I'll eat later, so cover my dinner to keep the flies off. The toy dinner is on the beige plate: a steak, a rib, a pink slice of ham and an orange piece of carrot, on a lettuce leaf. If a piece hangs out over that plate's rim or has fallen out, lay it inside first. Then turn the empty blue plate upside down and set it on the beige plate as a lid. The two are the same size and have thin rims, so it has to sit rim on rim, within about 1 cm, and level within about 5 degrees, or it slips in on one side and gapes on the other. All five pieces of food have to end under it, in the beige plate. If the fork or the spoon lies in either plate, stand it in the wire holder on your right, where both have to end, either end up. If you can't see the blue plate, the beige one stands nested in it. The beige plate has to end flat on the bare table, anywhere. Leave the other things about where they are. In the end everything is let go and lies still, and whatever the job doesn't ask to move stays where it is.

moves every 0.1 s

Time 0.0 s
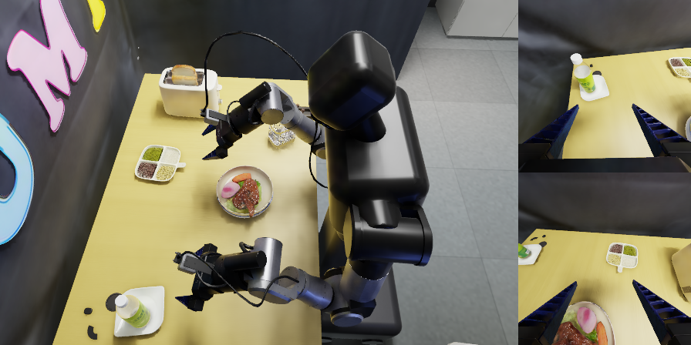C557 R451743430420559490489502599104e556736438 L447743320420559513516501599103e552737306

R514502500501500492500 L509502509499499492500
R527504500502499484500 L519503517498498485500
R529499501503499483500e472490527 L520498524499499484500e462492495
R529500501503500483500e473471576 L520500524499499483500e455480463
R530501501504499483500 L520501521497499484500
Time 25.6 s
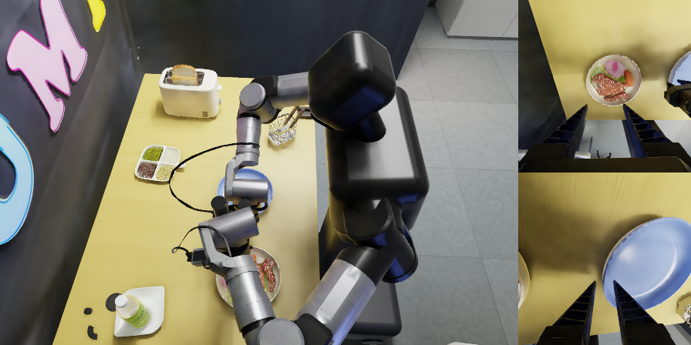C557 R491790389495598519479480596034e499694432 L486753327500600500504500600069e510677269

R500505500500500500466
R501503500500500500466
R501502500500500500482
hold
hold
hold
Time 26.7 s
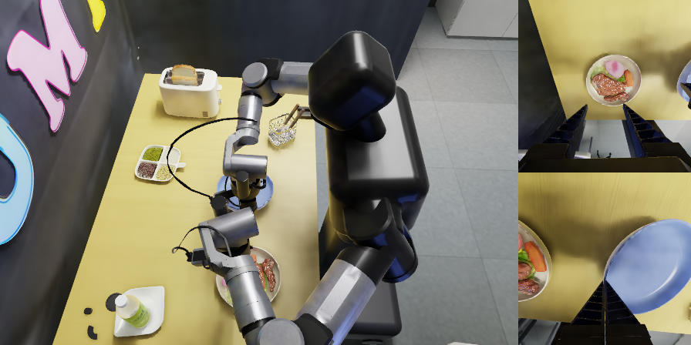C557 R490780389495600498483501599003e502689450 L486753327500600500504500600069e510677269

R495468497481502501498
R491468498481503501498
R491468499481503501498
R489470500481503502498
R488472500482503501498
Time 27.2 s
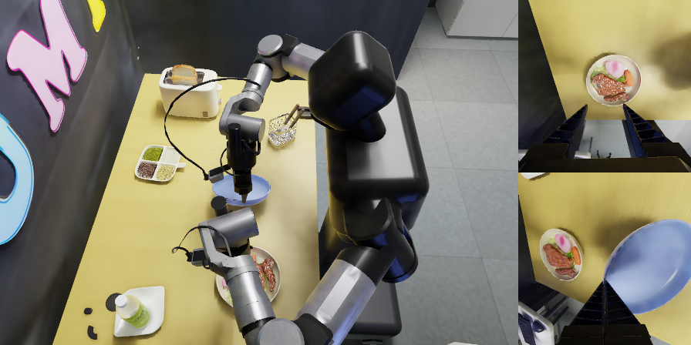C557 R486764388493593464488535593003e512684471 L486753327500600500504500600069e510677269

R487474501482503501498
R484474501482504502498
R484478503482504501498
R483479502482504501498e523509516
R481483503482505501498e522514512
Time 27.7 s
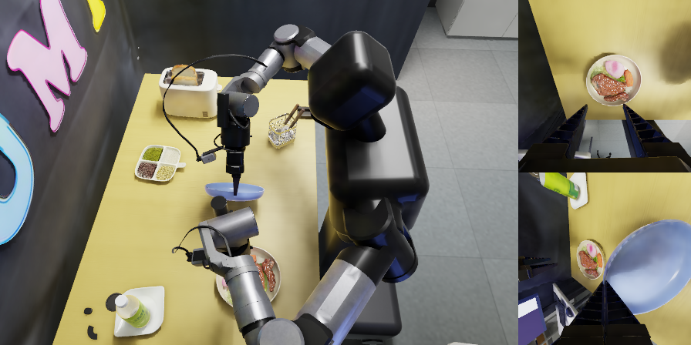C557 R479752388489575435491564576003e524685482 L486753327500600500504500600069e510677269

R481484502482505501498
R481487505482505501498
R482487504482504501498
R483489503482504500498
R483489503482504500498
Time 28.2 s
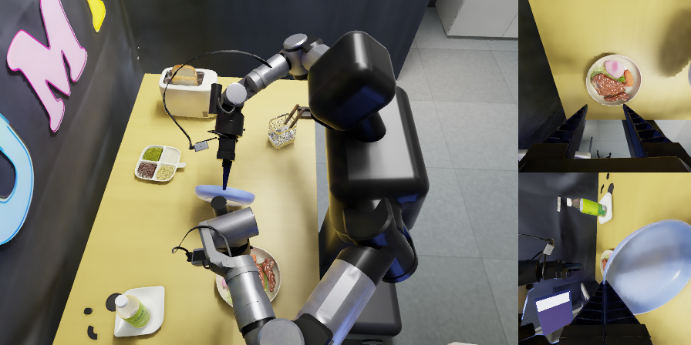C557 R471745389484549414494586551003e532695483 L486753327500600500504500600069e510677269

R484491503482505500498
R484492503482504501498
R486495503482504501498
R486497503481504500498
R488501503481504500498
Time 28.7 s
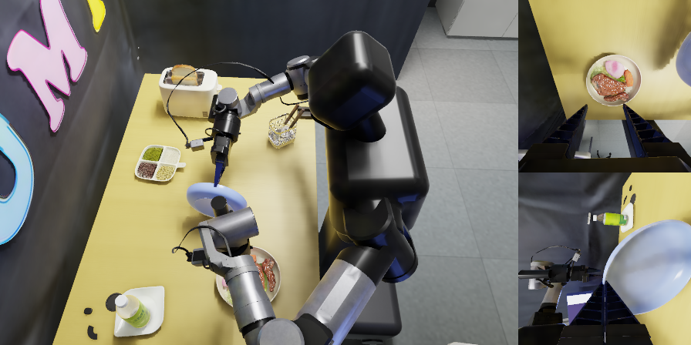C557 R464742389478517404495598519003e535710475 L486753327500600500504500600069e510677269

R488503503482504500498
R491506503482504500498
R492507503482504501498e493524465
R494505503489503500498e495514476
R495503502493502500498
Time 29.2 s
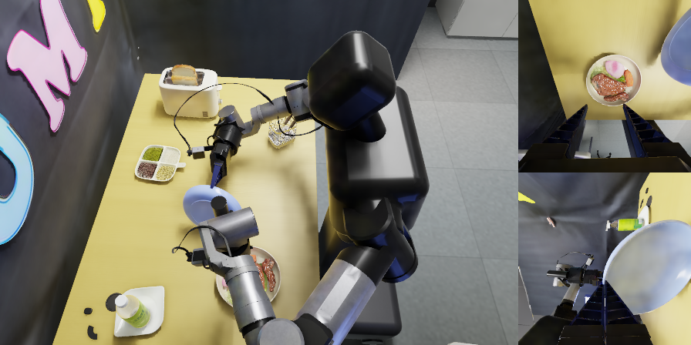C557 R461745390473491404495600492003e533721461 L486753327500600500504500600069e510677269

R496502501494501501498
R497504500494501500498
R497503502494502501498
R497503501494502501498
R497503500494501501498
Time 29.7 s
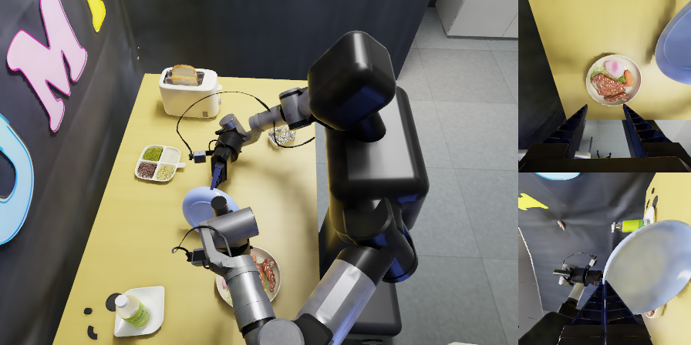C557 R461748390472481406494598482003e528722454 L486753327500600500504500600069e510677269

R497500500495501500498
R497498501
R498497501
R499497500
R499497500
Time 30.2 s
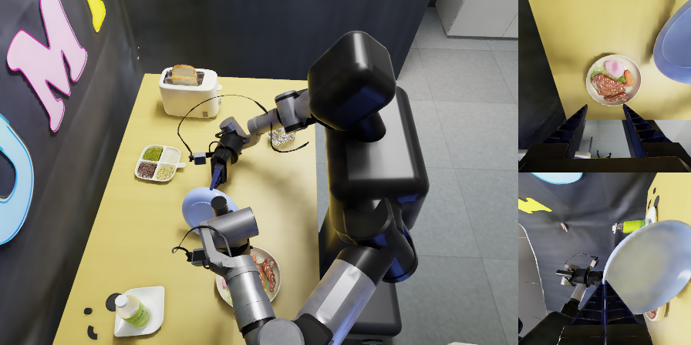C557 R460749390471479407495598480003e525721450 L486753327500600500504500600069e510677269

R499497500
R499497500
hold
hold
hold
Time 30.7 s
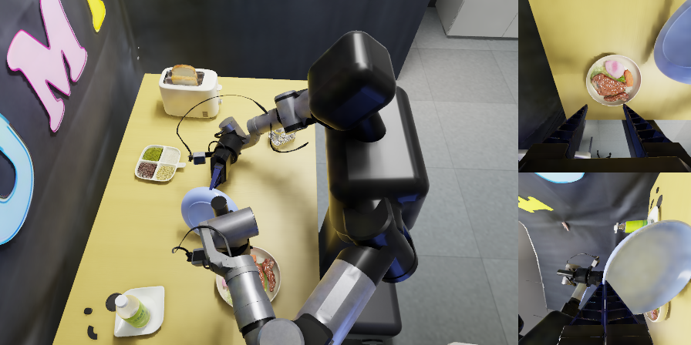C557 R460748390471478407494598479003e525721451 L486753327500600500504500600069e510677269

hold
R501503504503500499514
R502504506506500499509
R507509515511499498513
R510514521515499496508
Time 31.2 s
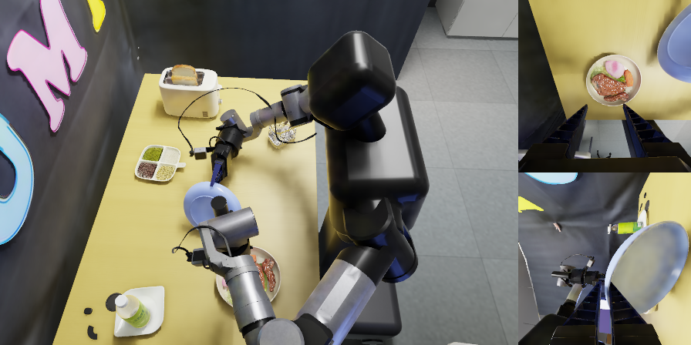C557 R460750394470487405497599488015e530721457 L486753327500600500504500600069e510677269

R511518525517500495515
R512519522517499495511
R511523521518499495515 L499500503504500500500
R509525519518499495510 L497501506508500500500e508495492
R508527515517499494515 L491505516512500500500
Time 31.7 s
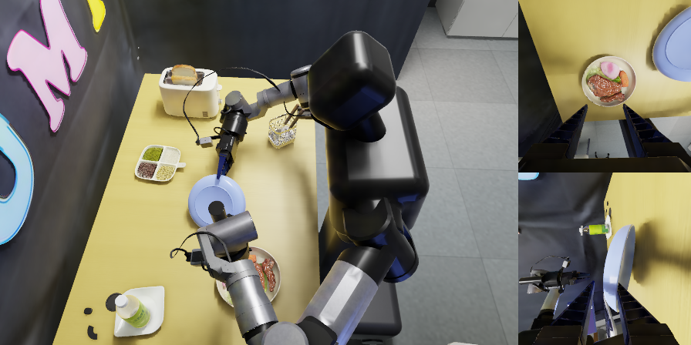C557 R465762408470525408508597523042e539714473 L484753330500600509504491600069e512677268

R507527512517499495511 L486509526514500499500
R506517506511499497505 L490507519509499499500
R504516504509499497510 L489507519507499499500
R504525505513499496510e499498502 L485510527509500499500
R502519504511499497505 L488509523508499499500
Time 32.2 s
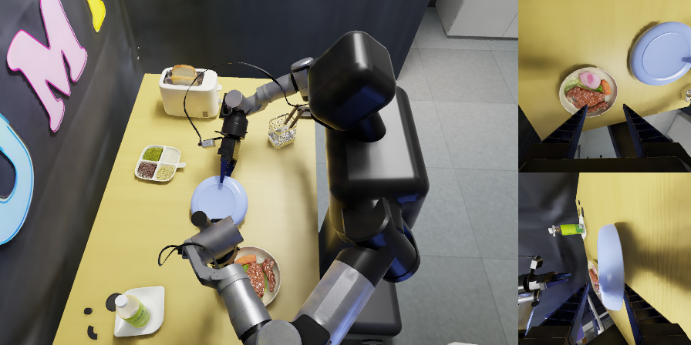C557 R467774412473548416515588545059e539711477 L478758342501597526504474596069e510683271

R500516501509499498509 L488509522507499500500
R501523502512499497508 L486512527508500500500
R501518500509499498500 L488510522507500500500
R501515498508499498507 L488512520506499499500
R500518498509499497507 L487515525508500499500
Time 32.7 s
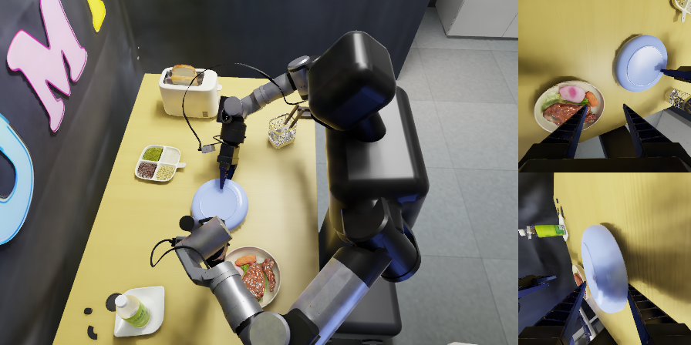C557 R467783414476561425520579558070e537709477 L472762352501593537504463593069e508689276

R500513498507499499500 L490513521506500499500e498520514
R502505508503499500500 L490515520506499499500e499521515
R507501518 L487517525508500500500
R505501520501499500500 L490515519506499499500
R499502514504493499500 L491516517507499499500
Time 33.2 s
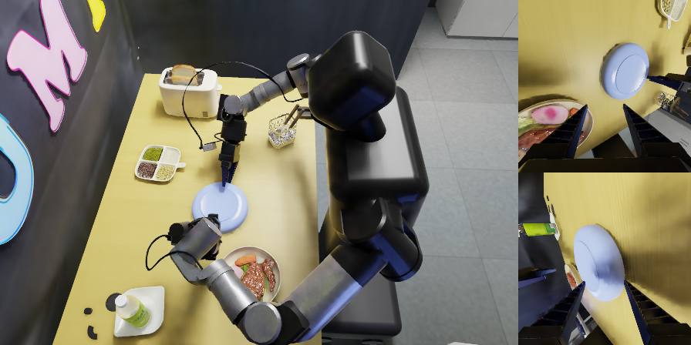C557 R468787419478566428519575563073e537708478 L466770364502587549504451587069e506698284

R494500509506489499500 L491519518508500499500
R490499507506490500500 L493520516507499499500
R496501505504495499500 L495511509504499499500
R496501503504496499500 L498510506503499499500
R497502502504494499500 L498511506504499500500
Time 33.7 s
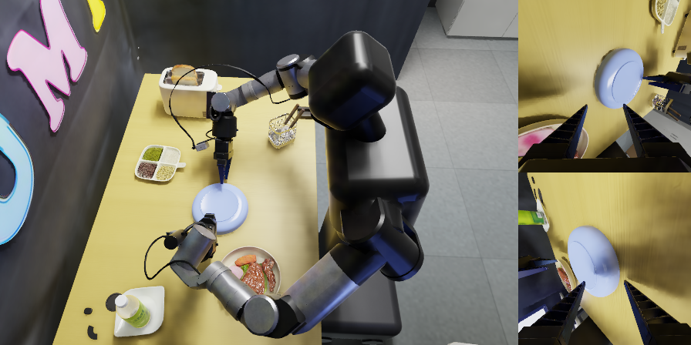C557 R466787422489573432512569572073e527705474 L462778371502582557504443582069e506705290

R495500501503494500500 L500512506504500499500
R497501502503495500500 L499510504503500499500
R498501502502496500500 L499507504503499500500
R498501500502497500500 L500506503
R499501501502497500500 L500506503502500499500
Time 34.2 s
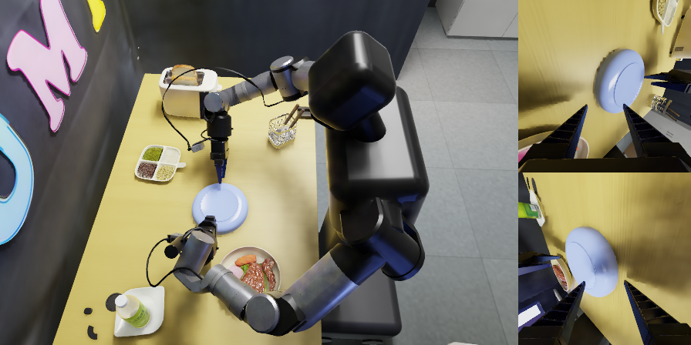C557 R464786423495575434506566575073e522704470 L462783373502578562503438578069e508708292

R499501500502497499500 L499505504
R499501501502497499500 L500506503502500499500
R498500501 L500504503
R499501501 L500503501
hold
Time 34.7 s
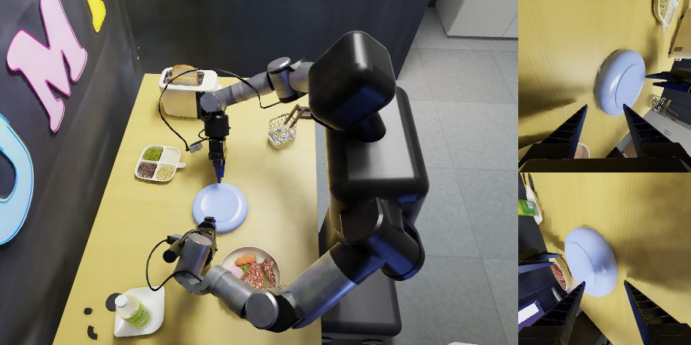C557 R463786424497576435504565576073e519703468 L461785373503577564503436577069e508710294

L501499502
L501499502
L501499502
hold
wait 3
R502502491 L503506512
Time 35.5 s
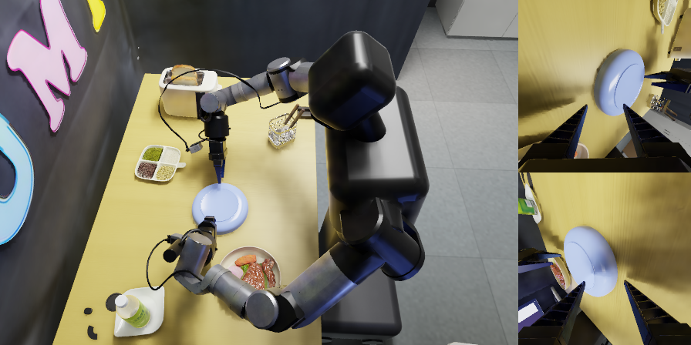C557 R463787423497577436504564577073e519704468 L462785375503577564503436577069e508710295

R504503483 L506512524
R504502484 L505508520
R502501490 L500503510
R500501493 L498501505
R501501494 L499501504
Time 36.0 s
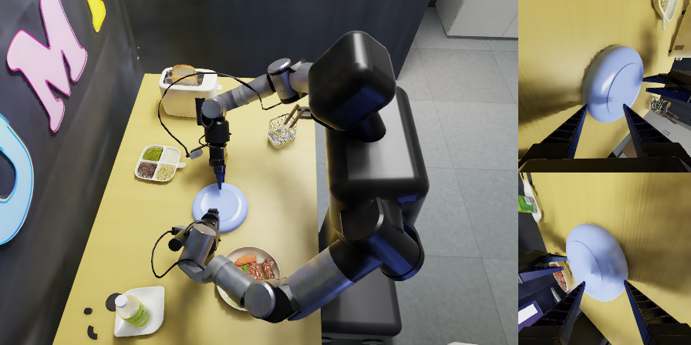C557 R464787418497577436504564577073e520704468 L463787382503577564503436577069e507712300

R501501496 L499501503
R501500495 L500500504
R502485491 L502485501
R503469487 L504469499
R504461482499498501500 L505462494501500501500
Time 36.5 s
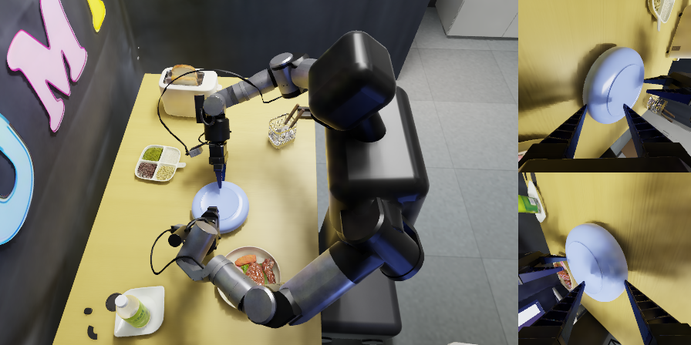C557 R465780415498578437505563577074e521701472 L464780380503578563501437578070e507709295

R505462478499497501500 L506461491
R507473470498496502500 L511474482502498501500
R509485464498495502500 L515485476502497501500e521500467
R510491466498496500500 L516492479501497500500e521503473
R509493466498496500500e497509491 L514494479501497501500
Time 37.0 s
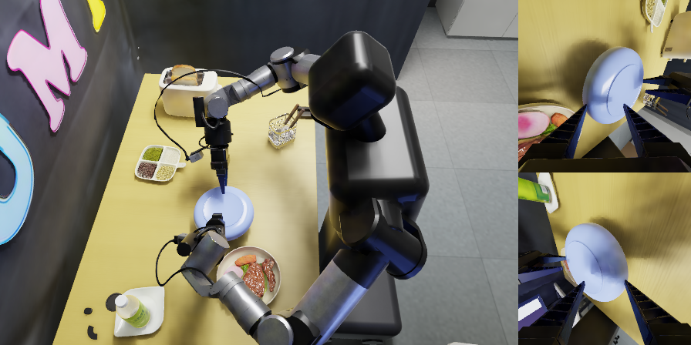C557 R469772403501578437500563578074e521699473 L470771368499578563498437578071e514706280

R510494463498495501500e496511489 L516495475502496501500
R512494463498495500500 L515497476502496500500
R511495464498495500500 L515496477502496500500
R511495462498495500500 L514495474501496501500
R511495464498496500500 L514496477501497501500
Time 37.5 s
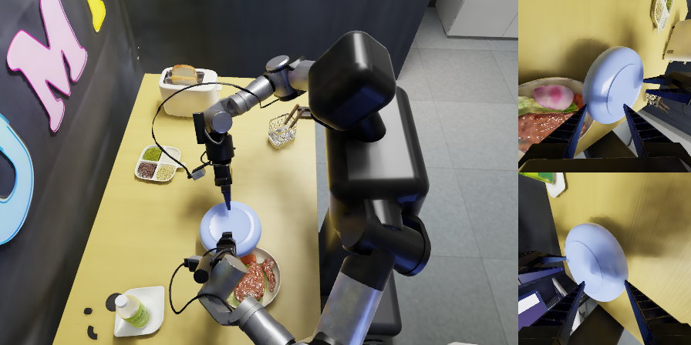C557 R474771388506578437494563578074e518702467 L478771352494578563493437577071e527701266

R510495464498495501500 L514496477502496500500
R511495462498495501500 L515496475502495500500
R511494463498495500500 L514496476501496501500
R511495464498495500500 L514496477501497501500
R512495462498495500500e493510479 L514496475502496500500e527488486
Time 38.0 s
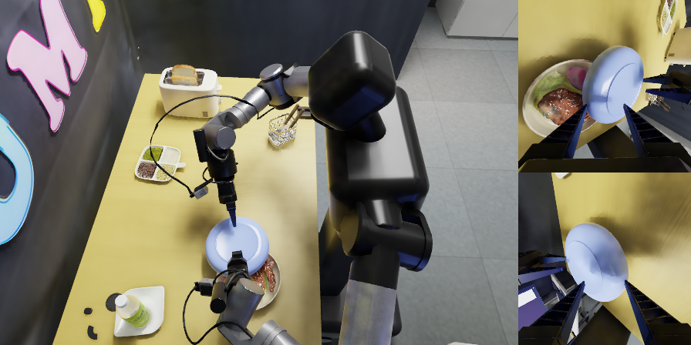C557 R479771372510578438487562577075e514704460 L485771337490578562487437577071e539694256

R512495465498496500500e494510479 L513496477502496500500e526489488
R511495466498497499500 L512497478501496500500
R511497468498497500500 L511499480501497501500
R510498471498498500500 L509500483
R507497479 L506498491502498500500
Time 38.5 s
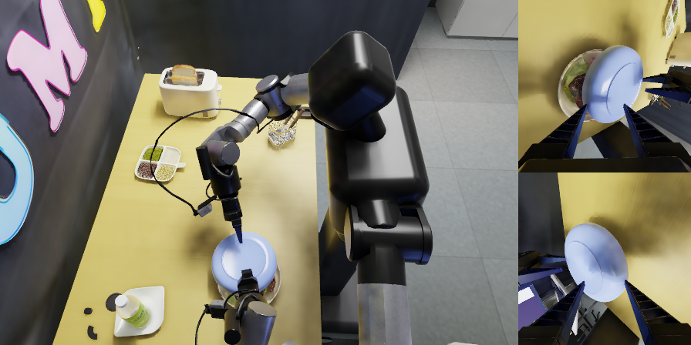C557 R484772360513578439484562577075e512707451 L492771325487578562483437576071e549688252

R506497481 L503499493
R506498481 L502500493
R507498482 L502500493
R505497484 L501500495
R505497486 L500499497
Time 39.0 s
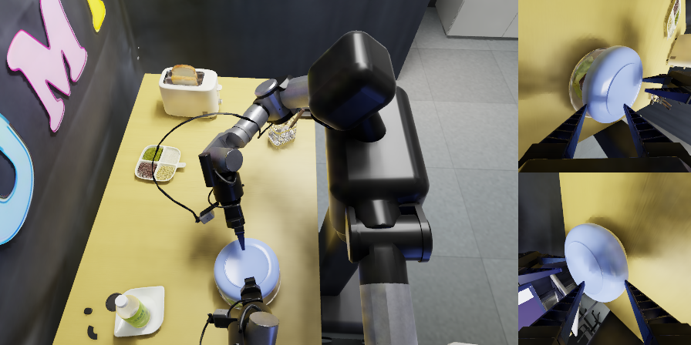C557 R486773355513578439484562577075e511708448 L494772320487577562483436575071e552686251

R504497487 L500499498
R504497487 L501499498
R505496486 L501499498
R504496487 L501499498
R504496489
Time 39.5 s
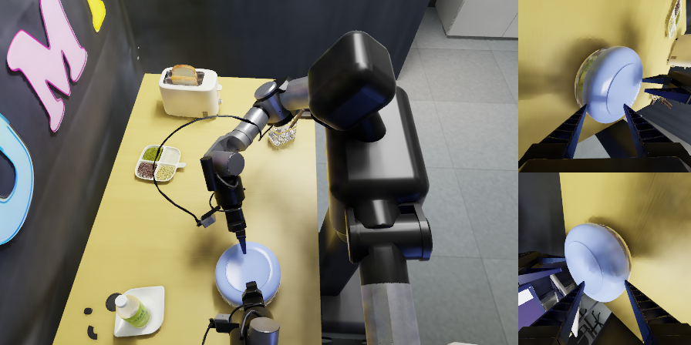C557 R487774352513578439484562577075e511709447 L495773318486577562482436575071e553686251

R503495491 L499498503
R502495492 L499497504
R502495492 L499497504
R502495492 L499497504
R502495492 L499497504
R502495492 L499497504
R502495492 L499497504
R502495492 L499497504
R502495492 L499497504
R502495492 L499497504
R502495492 L499497504
R502495492 L499497504
R502500493 L499502503
R502505493 L499507502
R502506494 L499508503
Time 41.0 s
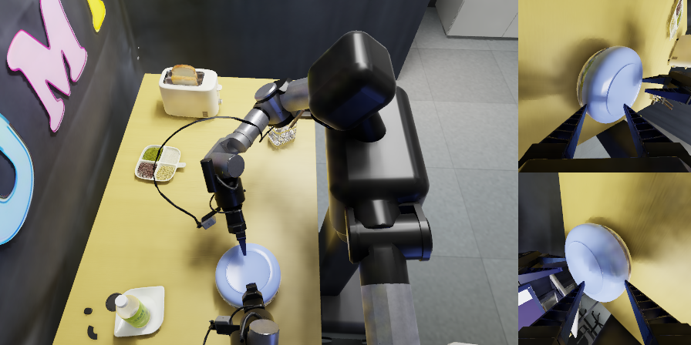C557 R487776352513578439483562576075e511710446 L495775317486577562482436575071e553687251

R502505495 L499506503
R502503495 L499505502
R503502495 L500504501
R501500499 L501502498
R500499503 L501500494
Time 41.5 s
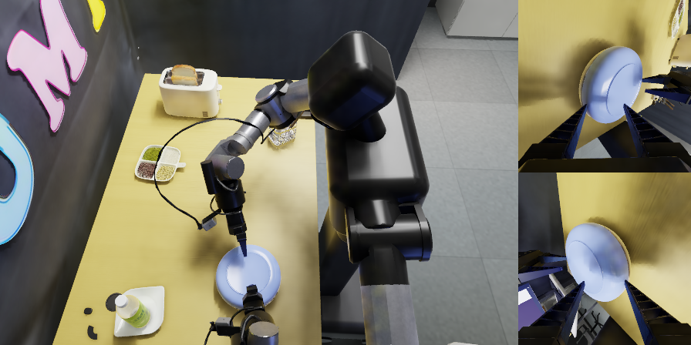C557 R487778352514577438483563575075e512711446 L495777317486576563483436574071e554688251

R498497509 L502499490
R497497514 L503499485
R497484516 L503485482
R497470518 L503471480
R496458514 L503460484
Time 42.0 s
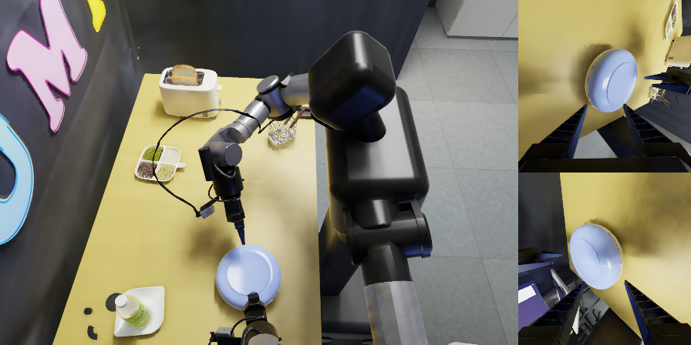C557 R486772359514577438484564575074e512708452 L496771310486576563482435574071e556682250

R497452509 L504456488
R498470503e498494505 L502474494
R499490500e501502499 L501495498e504499500
R502500499 Le504505500
hold
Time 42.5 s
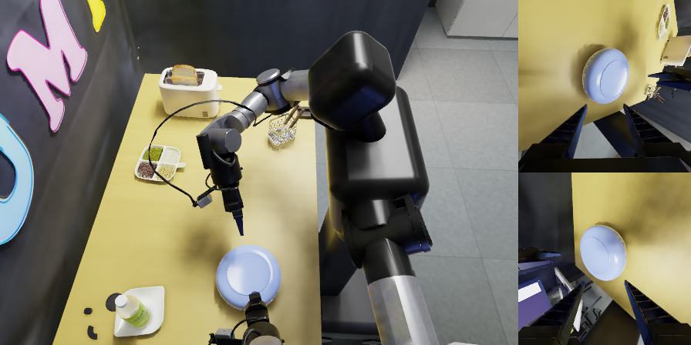C557 R485760361513577438484564575074e511704455 L497760307486576563482435574071e558672248

hold
hold
hold
hold
hold
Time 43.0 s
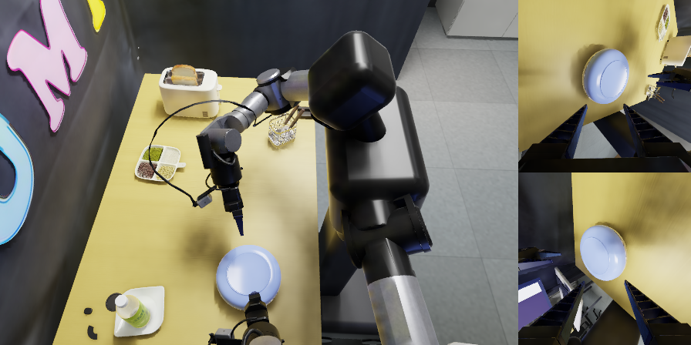C557 R485760361513577438484564575074e511704455 L497760307486576563482435574071e558672248

hold
hold
hold
hold
hold
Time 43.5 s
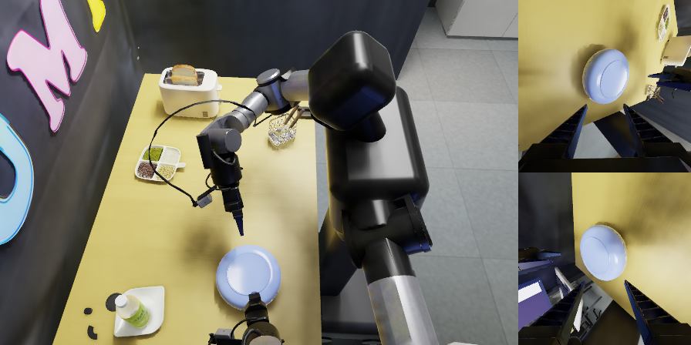C557 R485760361513577438484564575074e511704455 L497760307486576563482435574071e558672248

hold
hold
hold
hold
hold
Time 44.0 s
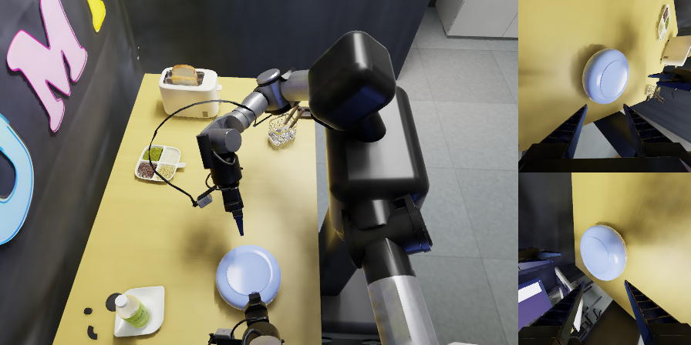C557 R485760361513577438484564575074e511704455 L497760307486576563482435574071e558672248

done
